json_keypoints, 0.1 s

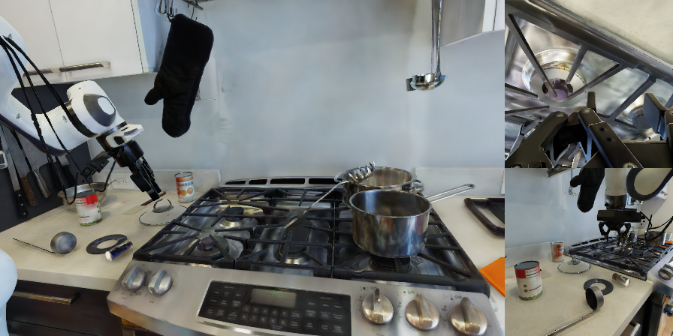R 471 184 152, 32 -24 -92, 65 76 3, 51. Camera -10 -569 426, 76 60 -25, 60 -79 -9
{"arm": {"points": [432.8, 212.2, 261.7, 448.3, 156.9, 150.6, 494.1, 210.5, 152.7]}}

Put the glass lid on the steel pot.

{"arm": {"points": [430.0, 254.2, 253.7, 458.7, 198.3, 145.7, 495.2, 257.7, 147.1]}}
